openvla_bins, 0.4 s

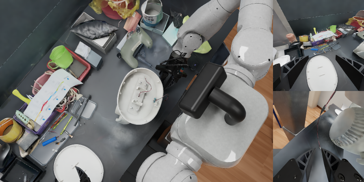R 122 -24 1204, -37 78 50, -92 -22 -33, 19. L -251 303 945, -41 -55 73, 86 -49 11, 90. Camera 1209, 0 -23 -97

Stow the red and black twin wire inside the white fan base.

126 133 130 128 128 128 52 128 128 128 128 128 128 255
